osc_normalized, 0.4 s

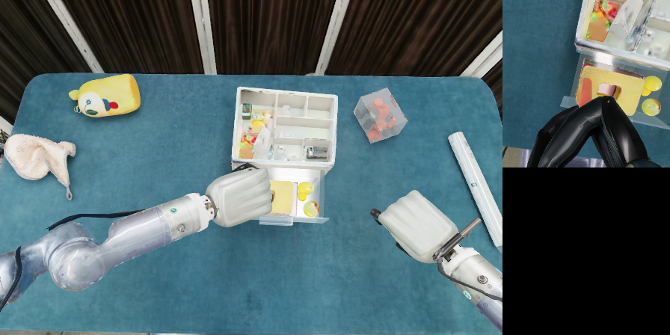R 363 -280 219, -16 21 -97, 80 60 0, 39, tips -26 96 112, -44 129 133, -38 81 81, -50 80 67, -57 81 48. L 430 -4 240, 17 -2 -99, 19 -98 5, 10, tips 12 96 108, 35 110 137, 32 78 86, 43 79 71, 57 78 60. Camera 244 -17 863, 36 0 -93, 2 -100 0

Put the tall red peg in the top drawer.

[0.000, 0.000, 0.000, 0.000, 0.000, 0.000, 0.05, 0.000, 0.000, 0.000, 0.000, 0.000, 0.000, 0.000, 0.000, 0.000, 0.000, 0.000, 0.000, 0.000, 0.000, 0.000, 0.010, -0.547, -0.124, 0.101, -0.401, -0.214, 1.00, 0.000, 0.000, 0.000, 0.000, 0.000, 0.000, 0.000, 0.000, 0.000, 0.000, 0.000, 0.000, 0.000, 0.000, 0.000]
